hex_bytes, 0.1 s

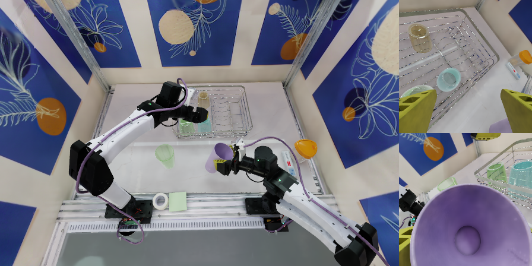R 80 678 294, -84 30 44, 53 37 76, 82. L -13 618 470, 66 63 41, 73 -40 -55, 85. Camera 854, -1 86 51, 100 1 0

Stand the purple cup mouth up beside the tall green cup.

7ED7DD88D7E47B47AB8FF8127E78368347C485D17D
